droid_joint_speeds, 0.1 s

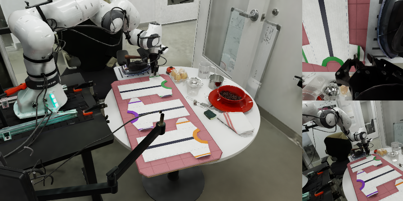R joints 13 78 13 -61 -18 136 42, 681 268 47, -1 0 -100, 21 98 0, 44. Camera -33 -1011 894, 38 71 -59, 88 -47 0

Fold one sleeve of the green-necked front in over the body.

[0.02, 0.01, -0.01, 0.02, 0.03, -0.01, 0.00, 0.50]
